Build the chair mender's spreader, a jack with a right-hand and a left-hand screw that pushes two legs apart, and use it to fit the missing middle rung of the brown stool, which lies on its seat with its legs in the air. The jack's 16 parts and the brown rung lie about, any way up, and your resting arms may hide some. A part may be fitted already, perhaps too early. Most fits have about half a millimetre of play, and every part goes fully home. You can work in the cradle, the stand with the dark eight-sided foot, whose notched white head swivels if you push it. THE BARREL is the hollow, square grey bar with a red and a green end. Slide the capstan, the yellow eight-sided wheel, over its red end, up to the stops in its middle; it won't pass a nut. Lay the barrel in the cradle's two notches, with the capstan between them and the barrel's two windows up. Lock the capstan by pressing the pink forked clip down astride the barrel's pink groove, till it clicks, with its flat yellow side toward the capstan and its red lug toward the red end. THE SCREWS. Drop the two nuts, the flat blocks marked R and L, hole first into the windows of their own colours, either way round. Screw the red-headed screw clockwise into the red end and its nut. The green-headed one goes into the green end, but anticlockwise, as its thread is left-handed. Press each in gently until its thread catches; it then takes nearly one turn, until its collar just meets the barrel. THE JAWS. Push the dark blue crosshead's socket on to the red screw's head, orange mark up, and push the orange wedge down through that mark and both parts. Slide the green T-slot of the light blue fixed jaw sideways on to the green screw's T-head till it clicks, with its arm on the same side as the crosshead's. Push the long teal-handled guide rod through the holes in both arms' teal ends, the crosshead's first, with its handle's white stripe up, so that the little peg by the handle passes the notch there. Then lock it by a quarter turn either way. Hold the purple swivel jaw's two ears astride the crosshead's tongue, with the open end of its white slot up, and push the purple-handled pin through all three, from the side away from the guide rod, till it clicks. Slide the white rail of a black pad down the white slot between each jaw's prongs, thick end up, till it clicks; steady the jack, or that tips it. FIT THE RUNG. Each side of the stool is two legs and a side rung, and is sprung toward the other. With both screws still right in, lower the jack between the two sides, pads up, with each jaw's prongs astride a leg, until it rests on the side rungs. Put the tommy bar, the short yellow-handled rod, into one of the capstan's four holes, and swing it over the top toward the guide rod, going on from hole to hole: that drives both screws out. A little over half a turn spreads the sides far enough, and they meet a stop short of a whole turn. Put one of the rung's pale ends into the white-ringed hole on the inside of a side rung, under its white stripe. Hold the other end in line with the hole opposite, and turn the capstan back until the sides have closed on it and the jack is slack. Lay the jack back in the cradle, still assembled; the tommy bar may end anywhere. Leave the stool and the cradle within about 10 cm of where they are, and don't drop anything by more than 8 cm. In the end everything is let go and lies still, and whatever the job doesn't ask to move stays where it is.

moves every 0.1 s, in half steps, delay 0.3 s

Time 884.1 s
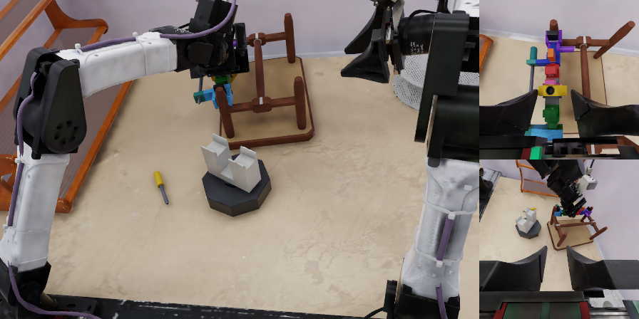C547 R526613409408520533528476593042 L468643460500553585600501500074

L503494496500504490500
L503492494499504492500
L501490494501502494500
L501490494501502494500
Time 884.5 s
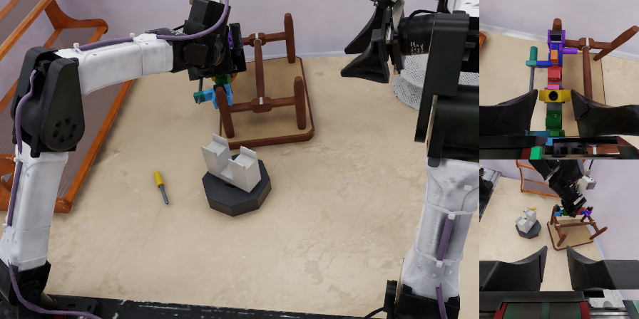C547 R526613409408520533528476593042 L467645461503554584600495500074

L499488496
L498482498
L496482497
L498484500
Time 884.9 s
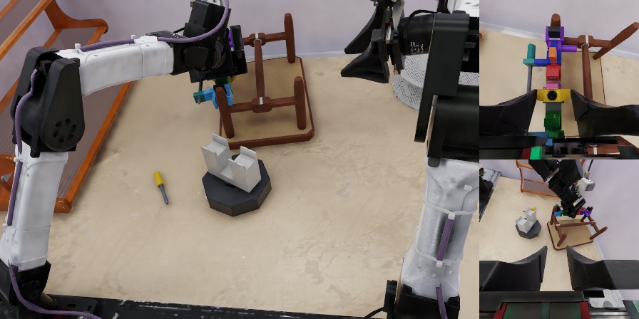C547 R526613409408520533528476593042 L468646461504554584600494499073

L498488502
L500496502
hold
hold
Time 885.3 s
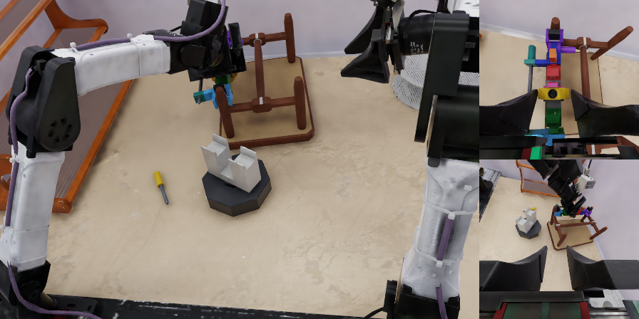C547 R526613409408520533528476593042 L467644461506554584600492499073

hold
L500502500500500500472
L500502500500500500472
L500502500500500500479
L500502500500500500485
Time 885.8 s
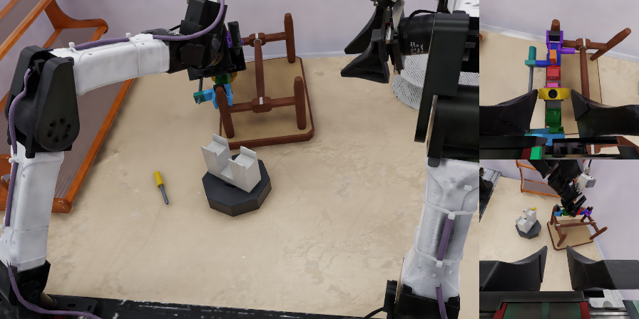C547 R526613409408520533528476593042 L467644461506554584600492499070

L500502500500500500485
L500502500500500500485
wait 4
L498500500498500502490
L496498497
L496492497
L496486497
L496478497
L496470497
L496462497497500504490
L496456497
L500448500500500500490
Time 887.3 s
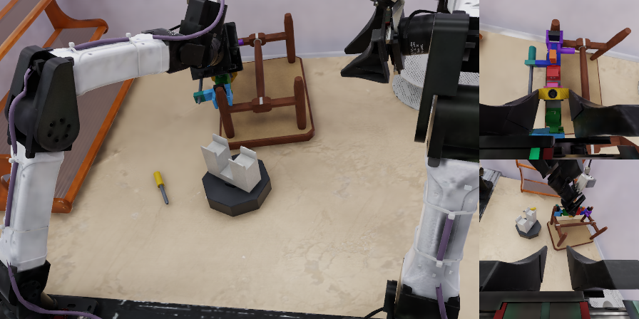C547 R526613409408520533528476593042 L467644461506554584600492499060

L503442507505498497490
L505446507505498497490
L505452507507498497490
L505458507507498497490
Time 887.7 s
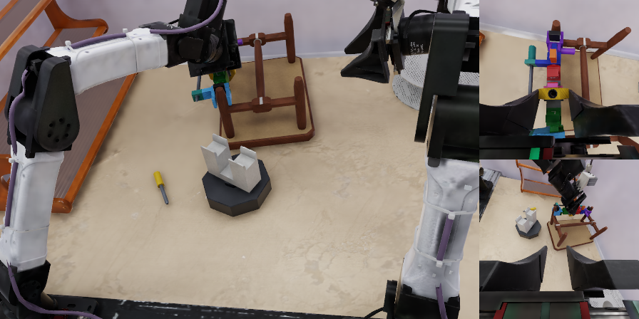C547 R526613409408520533528476593042 L467642460505556583600493499060

L505464507507500497490
L505464507507498497490
L505464507507500497490
L505466507507498497490
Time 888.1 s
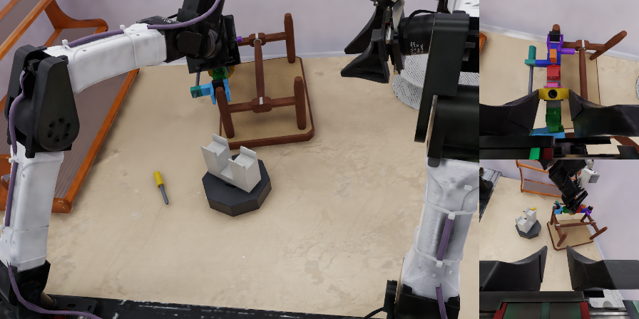C547 R526613409408520533528476593042 L467640460505556582600493499060

L505470507507498497490
L503478505506498499490
L503486505
L501490504
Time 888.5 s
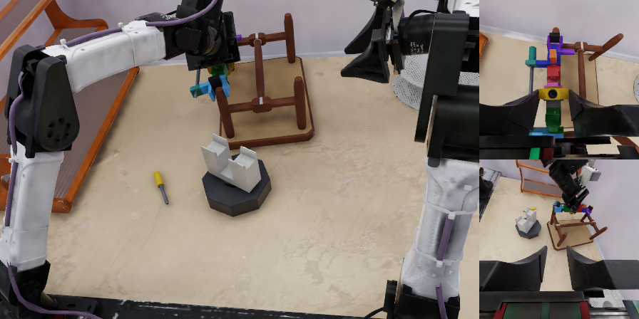C547 R526613409408520533528476593042 L467638460505556583600492499060

L499490506
L499492506
L499492506
L501492506
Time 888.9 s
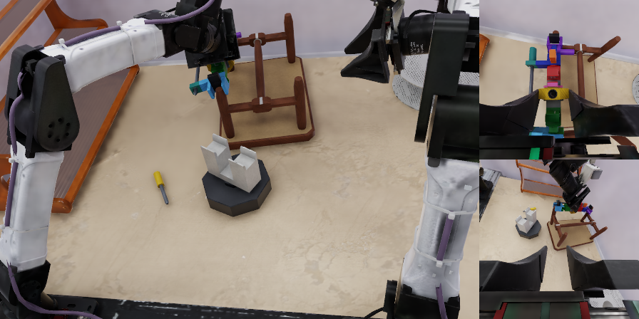C547 R526613409408520533528476593042 L467637460505556583600492499060

L501492506
L501494504
L501494504
L502496502
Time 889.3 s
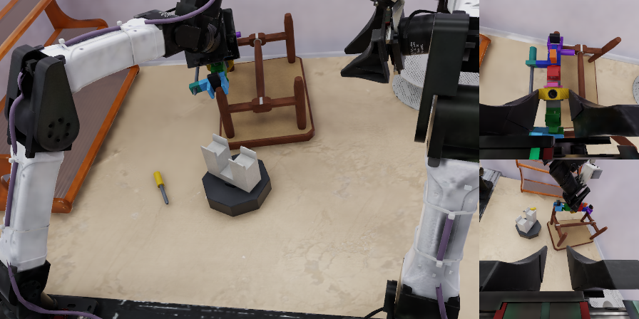C547 R526613409408520533528476593042 L467636461504555583600493500060

hold
hold
hold
L502488500
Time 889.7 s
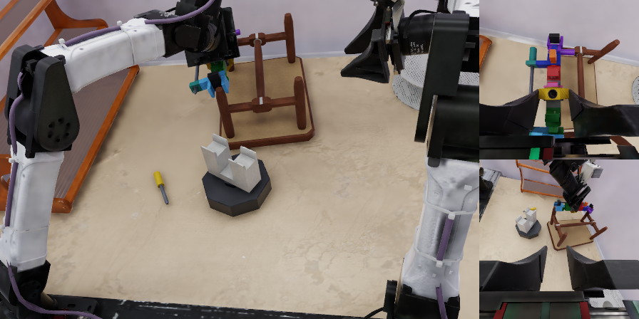C547 R526613409408520533528476593042 L467636461504554584600492500060

L502478500
L502460500
L500450500
L500444500
L495460493493502505490
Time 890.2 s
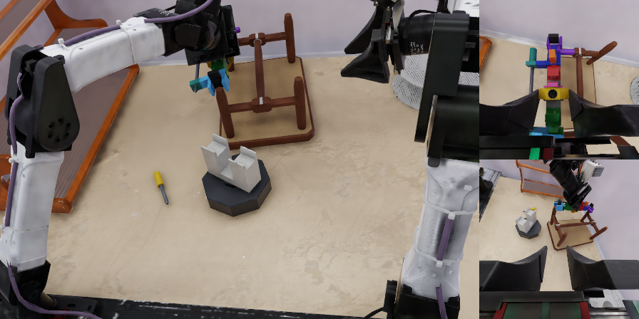C547 R526613409408520533529476593042 L467634461505554584600492500060

L493494470486520512490
L495522452483536517490
L497542438480552521490
L500526431485560516490
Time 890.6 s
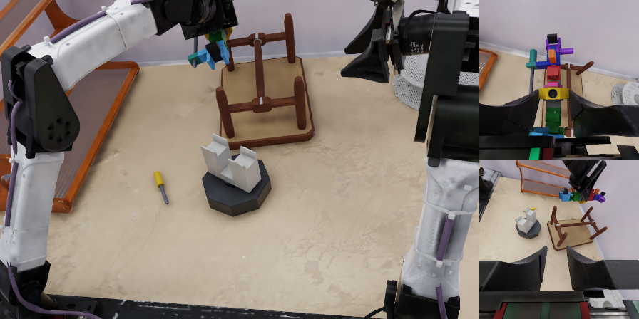C547 R526613409408520533528476593042 L469617464507545589599485500060

L510498435493566507490
L515484438500568500490
L520486437500570500490
L522498433500570500490
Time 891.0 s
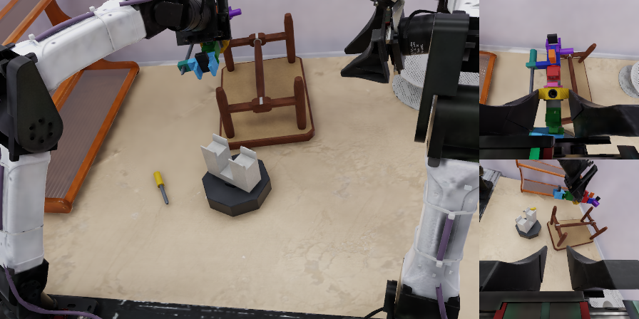C547 R526613409408520533528476593042 L467621457517553583598494483060

L525510431497572504490
L524518427495572503490
L524520425495574503490
L522518423495574503490
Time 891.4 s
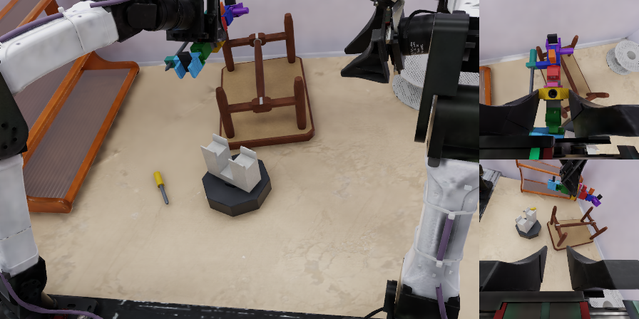C547 R526613409408520533528476593042 L467616450538550578591495458060

L521516418498574502490
L522516415496574501490
L521520410496576501490
L521522408494576501490
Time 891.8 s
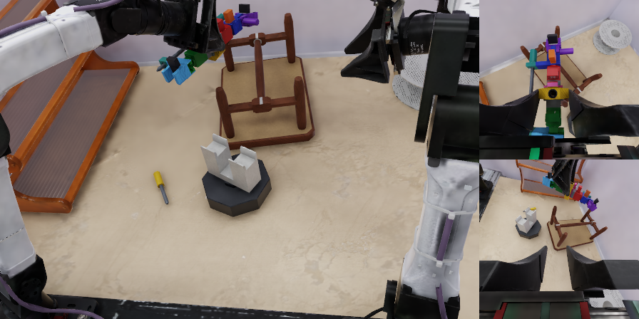C547 R526613409408520533528476593042 L468616444556551565577498436060

L516530403491576504490
L513538397489576506490
L510542392487578506490
L508542388485578505490
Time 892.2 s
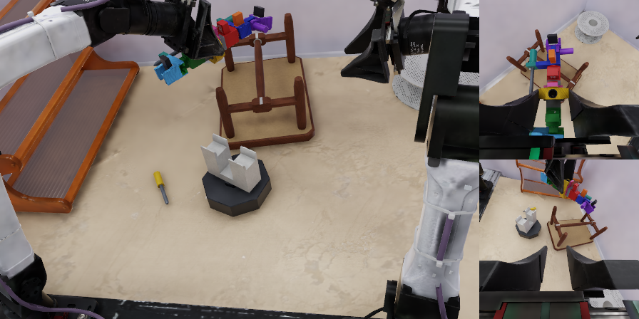C547 R526613409408520533528476593042 L470613437572548550557502418060

L506538387485578505490
L505536387485578503490
L509530386484578501490
L511528386484580501490
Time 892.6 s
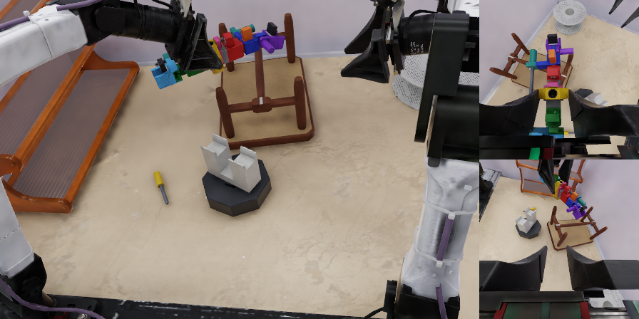C547 R526613409408520533529476593042 L471616429581551530532506405060

L511536386480578500490
L511552384477578504490
L508568379471578505490
L506574377468578506490
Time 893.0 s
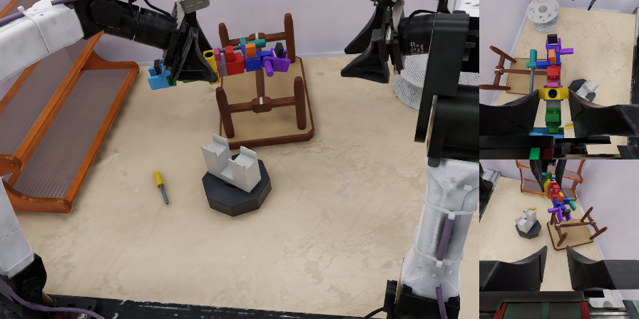C547 R526613409408520533529476593042 L472614421584553510504512401060

L507570371466576506490
L505562371465572504490
L502550380463560501490
L500544388460550499490
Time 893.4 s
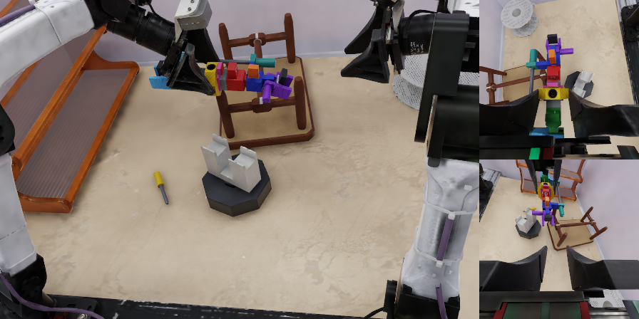C547 R526613409408520533529476593042 L473619414581558489476516404060

L498538398458540498490
L499534404456532498490
L502532409456528498490
L503526415454524498490
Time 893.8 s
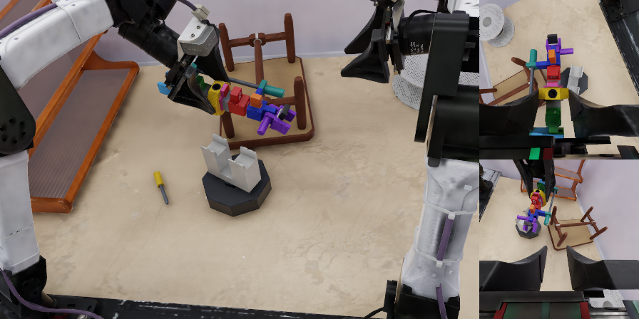C547 R526613409408520533529476593042 L473624407573563473453517413060

L503524417454522498490
L503524417454520498490
L501526415453520500490
L501522417451516499490
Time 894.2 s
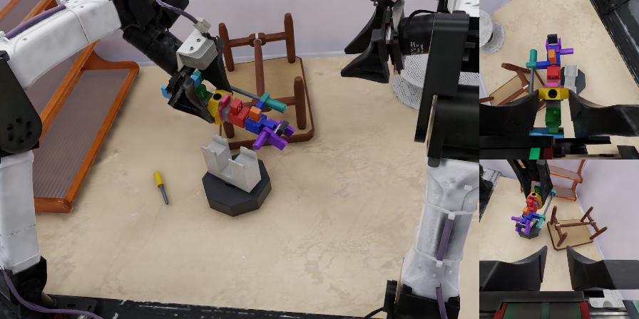C547 R526613409408520533529476593042 L473627404569564466444517419060

L500522421449514499490
L499518427449510499490
L499514429451508499490
L499510429451506499490
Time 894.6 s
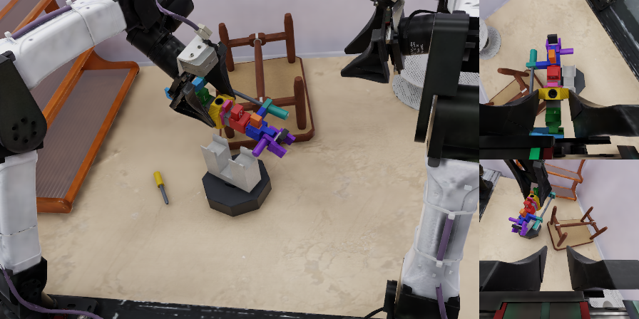C547 R526613409408520533529476593042 L474628402567565463440518422060

L499510431451506499490
L500508433452506497490
L499502437456504498490
L498492445464502495490
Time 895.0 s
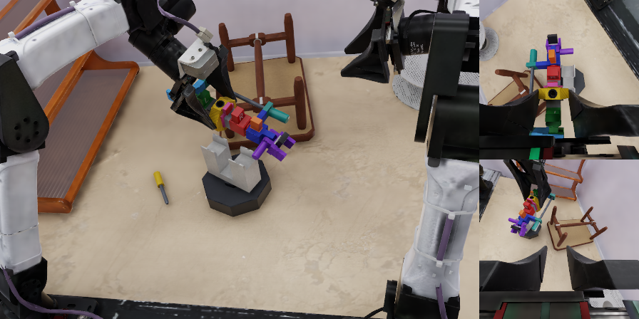C547 R526613409408520533529476593042 L474630402566564461438517423060

L498482455472502495490
L497482463478500496490
L497484473484500497490
L497490481490500498490
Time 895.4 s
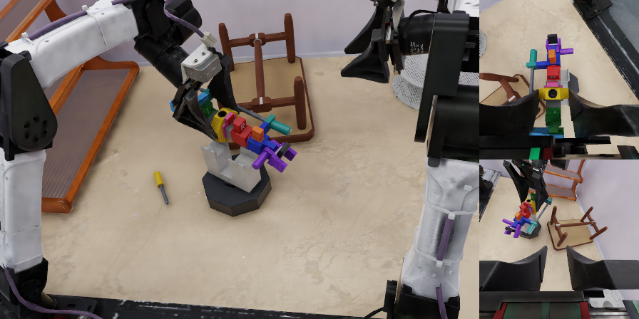C547 R526613409408520533529476593042 L474632398565560453437507423060

L498490489
L499494496
L500494500
L500494502
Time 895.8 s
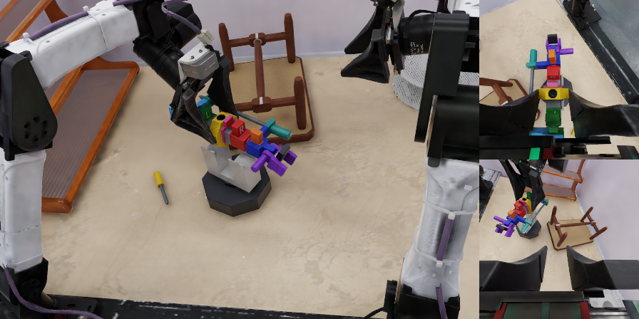C547 R526613409408520533529476593042 L474631394565555448437502422060

L500494502
L500494502
L500494502
L500494502
L500494502
L500496502
L500496502
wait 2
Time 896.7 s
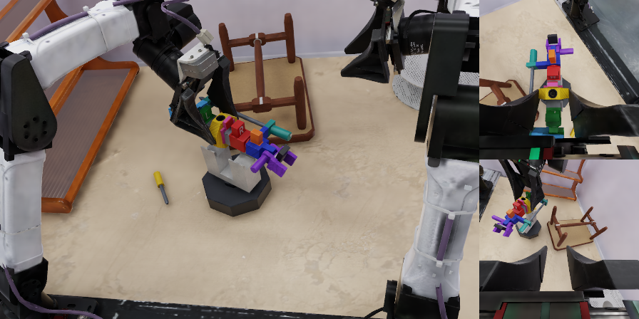C547 R526613409408520533529476593042 L474631393565554447437501423060

L499504504
L499504504
L499508504500500498490
L499514506499500494490
L497520506498498491490
L499516506498498489490
L503510507500500488490
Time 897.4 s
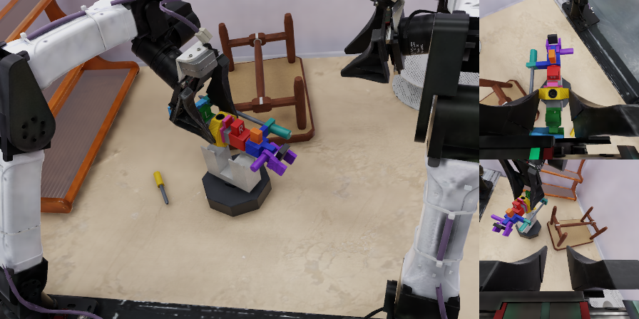C547 R526613409408520533529476593042 L474630393566554448437502422060

L506502509501500486490
L504502511500500488490
L502506509500500490490
L501510508500500490490
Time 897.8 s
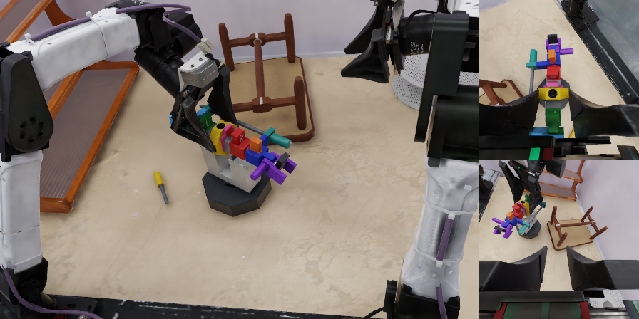C547 R526613409408520533529476593042 L474635392565554447437500422060

L501512506500500490490
L501512508501500492490
L502510509502500490490
L502506511504500491490
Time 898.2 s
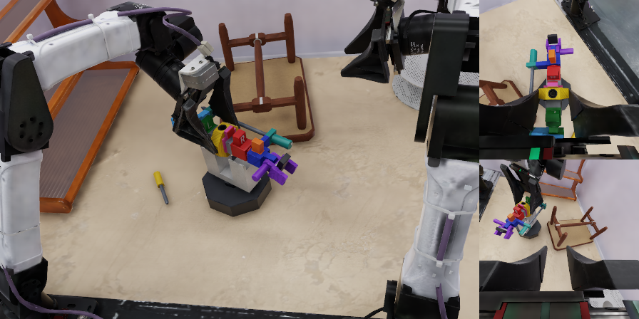C547 R526613409408520533529476593042 L474636392566552446437500422060

L501510508501500492490
L501512508501500492490
L501510508501500492490
L501512508501500492490
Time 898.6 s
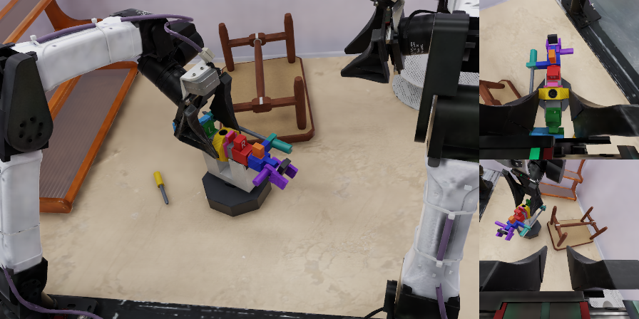C547 R526613409408520533529476593042 L474639392566552446437500422060

L499514506501500492490
L499514506499500494490
L500514502
L500512500
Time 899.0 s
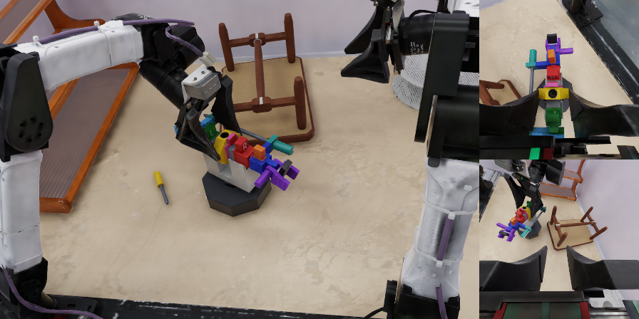C547 R526613409408520533529476593042 L474641392567552447437502422060

L500512500
L500506500
hold
hold
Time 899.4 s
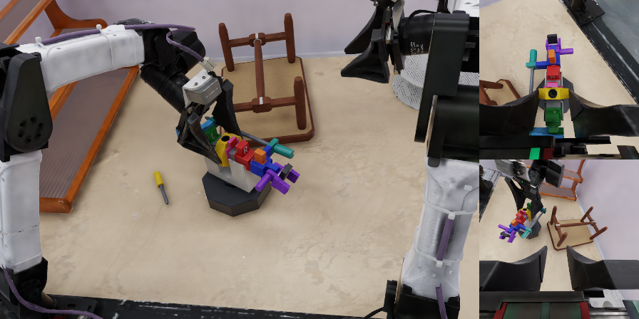C547 R526613409408520533529476593042 L474643392567552447437503422060

L500504500
hold
hold
hold
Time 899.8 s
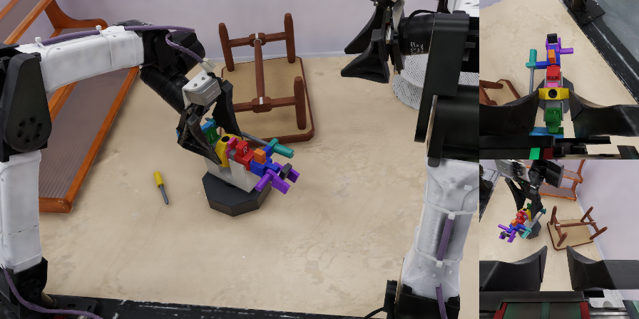C547 R526613409408520533529476593042 L474643392568551447437503422060

hold
hold
hold
hold
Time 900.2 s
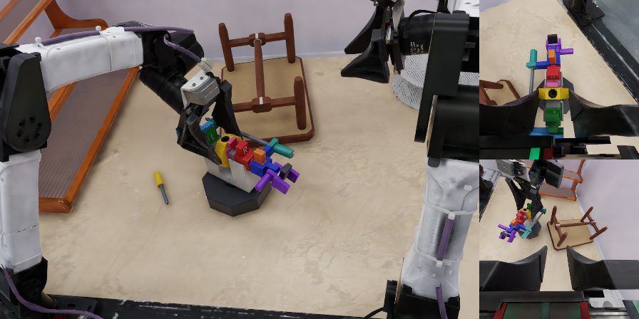C547 R526613409408520533529476593042 L474643392568550447437503422060

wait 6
L500502500500502500514
L500504500500502500511
L500502500500500500509
L498508502
L495510503501498506500
L495510503501498506500
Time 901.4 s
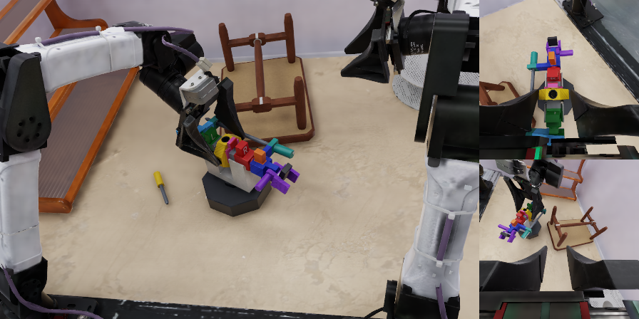C547 R526613409408520533529476593042 L475642392569548446437505423071

L493502507501498506500
L490494508501498506500
L490478508501498506500
L490462508501498506500
L490444512503498505500
L488436512503498507500
L464420518502484511500
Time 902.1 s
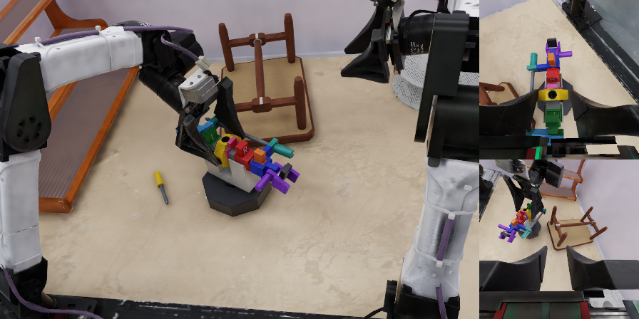C547 R526613409408520533529476593042 L475641392569548446437504423071

L442406526502470513500
L422410528501456516500
L414404527503448515500
L415424519504446513500
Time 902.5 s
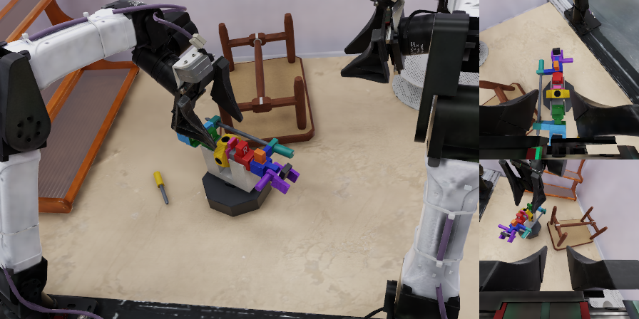C547 R526613409408520533529476593042 L474632394571548448438506421071

L421452518502444513500
L429478523500444510500
L434492528501442508500
L454496530503456507500
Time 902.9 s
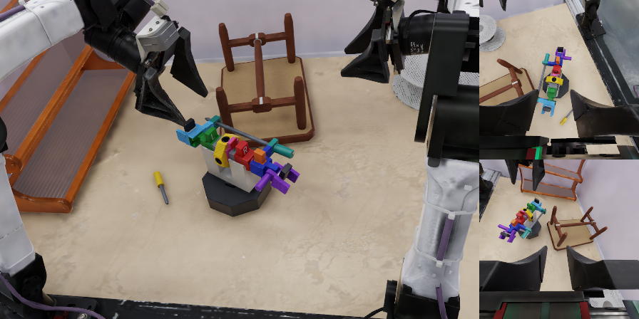C547 R526613409408520533529476593042 L462617396579551465457504410071

L460492529504458503500
L466490530506462501500
L461498525504462501500
L469494525506468501500
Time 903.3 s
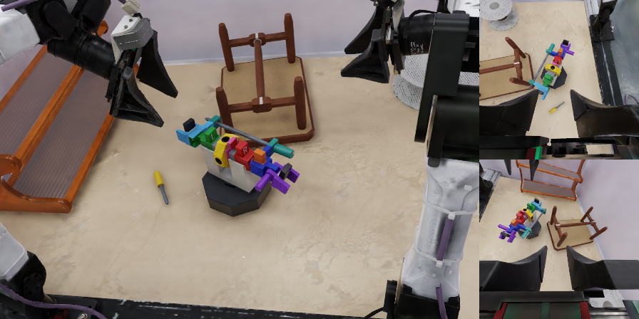C547 R526613409408520533529476593042 L452615396583553482479501402071

L477490524508472499500
L479492525506474499500
L477496524506474499500
L475494524506474499500
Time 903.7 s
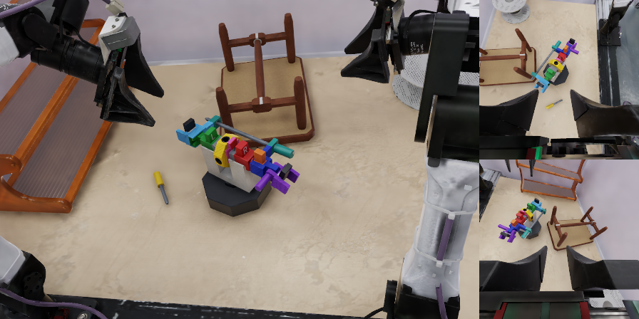C547 R526613409408520533529476593042 L448615397585552494492501400071

L477490524506476499500
L478490522506476499500
L482492523506480501500
L486498522506484503500
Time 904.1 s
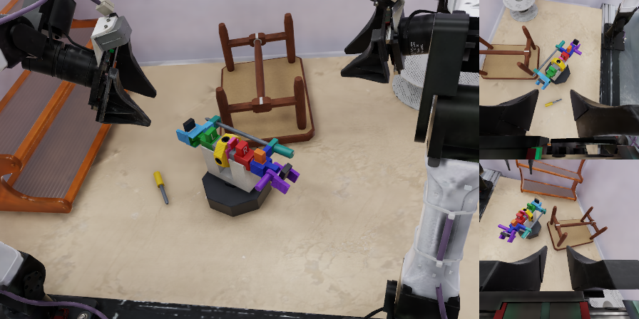C547 R526613409408520533529476593042 L445614397586551501501501400071

L492496523506488503500
L492500523506488503500
L492500523506490503500
L492500521508490503500
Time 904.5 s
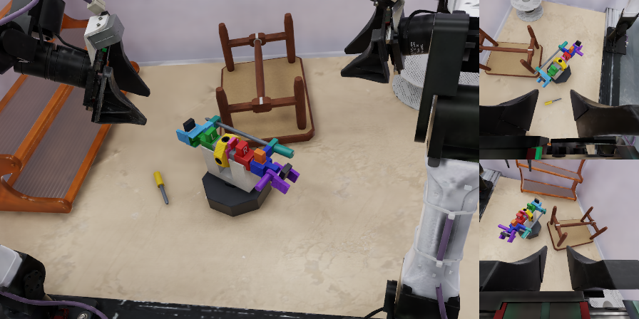C547 R526613409408520533529476593042 L443613397587550505506501400071

L492498519506492503500
L496498511506494503500
L497498508
L499498504
